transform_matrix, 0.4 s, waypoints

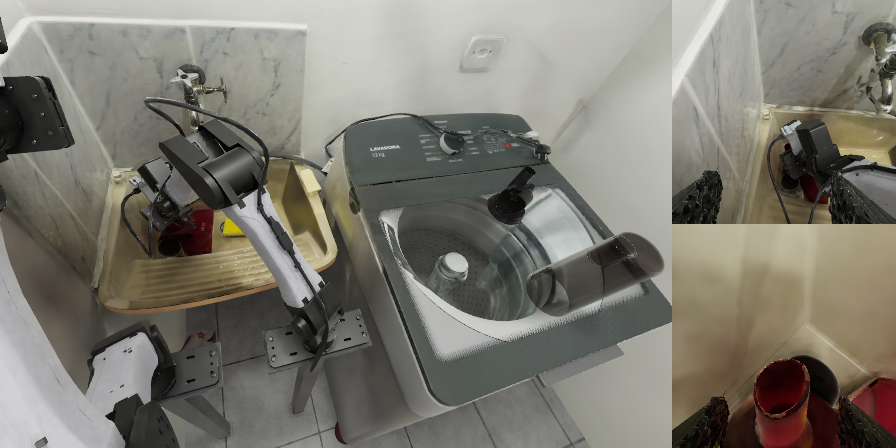R 447 170 126, 51 40 -76, 64 -77 2, 56. L 209 181 581, 88 8 -47, 9 -100 0, 54. Camera -185 -32 820, 57 -29 -77, -29 -95 14
right matrix: 0.578 0.639 0.509 0.447 0.497 -0.769 0.402 0.170 0.648 0.021 -0.762 0.126; gripper: 0.056
left matrix: 0.472 0.086 0.877 0.209 0.036 -0.996 0.078 0.181 0.881 -0.005 -0.473 0.581; gripper: 0.054

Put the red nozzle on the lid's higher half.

right matrix: 0.591 0.622 0.514 0.453 0.477 -0.783 0.400 0.173 0.651 0.009 -0.759 0.119; gripper: 0.055
left matrix: 0.473 0.091 0.876 0.210 0.040 -0.996 0.082 0.181 0.880 -0.003 -0.475 0.581; gripper: 0.055
